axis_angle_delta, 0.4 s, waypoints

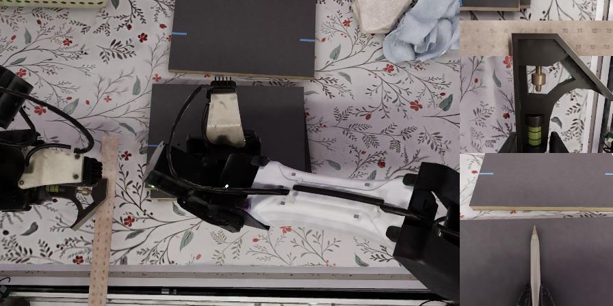R 289 19 49, 75 0 -66, -1 -100 -1, 7. L 182 263 110, -1 -22 -98, -100 1 0, 26. Camera -7 -1 875, 30 1 -95, 1 -100 -1

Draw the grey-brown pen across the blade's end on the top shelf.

right position: -0.1 -0.8 4.4; rotation: -0.18 0.63 0.75 3.6; gripper: 0.0
left position: -0.3 -5.3 -0.1; rotation: -0.06 -0.84 0.54 0.4; gripper: 0.0
